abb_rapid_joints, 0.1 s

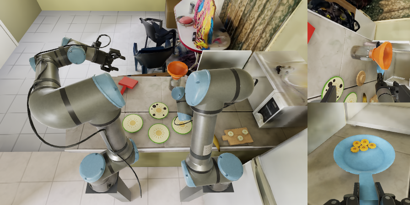R joints 96 -63 133 -188 -141 56, 499 -329 92, 37 -76 -53, -90 -44 0, 25. L joints -62 -96 -100 -93 39 24, 567 222 304, 21 -79 -57, 15 -55 82, 87. Camera -191 47 997, 57 -2 -82, -1 -100 1
T_ROB_R: MoveAbsJ [95.9,-62.9,132.9,-187.7,-141.2,56.0], vmax, fine, tool0;
T_ROB_R: g_MoveTo 25.1;
T_ROB_L: MoveAbsJ [-61.7,-96.1,-100.5,-93.4,38.5,23.5], vmax, fine, tool0;
T_ROB_L: g_MoveTo 87.2;

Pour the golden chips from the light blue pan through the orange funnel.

T_ROB_R: MoveAbsJ [101.8,-75.4,128.1,-174.7,-139.4,51.4], vmax, fine, tool0;
T_ROB_R: g_MoveTo 0.3;
